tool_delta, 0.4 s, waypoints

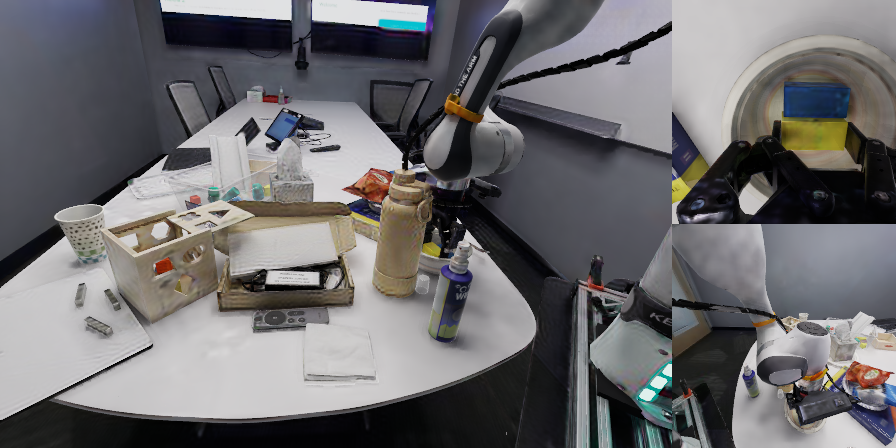R 258 404 689, 1 100 1, 38 0 -93, 58. Camera 443, 2 45 89, 100 -5 0

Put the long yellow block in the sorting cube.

R493488312502499488460
